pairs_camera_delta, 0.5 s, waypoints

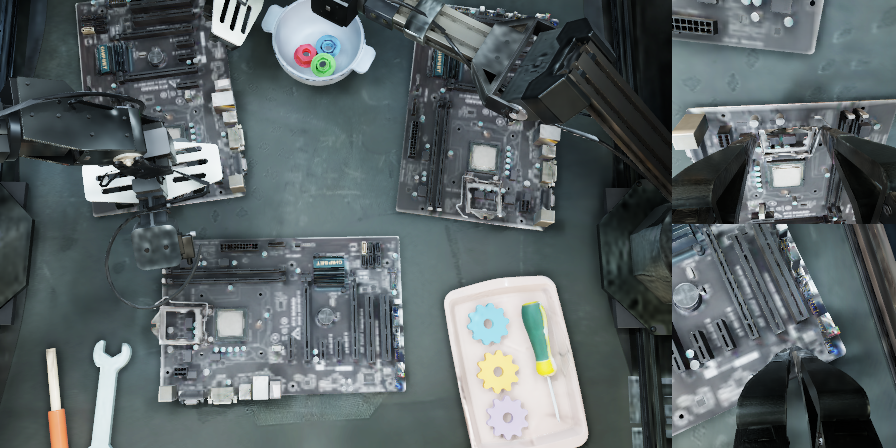R -175 -295 915, -59 1 81, 24 -95 19, 0. L -210 -45 835, -6 21 98, -98 17 -10, 51. Camera 865, 3 -19 -98

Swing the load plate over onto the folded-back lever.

R: position x=+3 y=-1 z=-7 rotation rx=+0.0 ry=+1.0 rz=-0.3 | L: position x=+2 y=-2 z=-15 rotation rx=+1.4 ry=+1.9 rz=+0.8 grip=+6
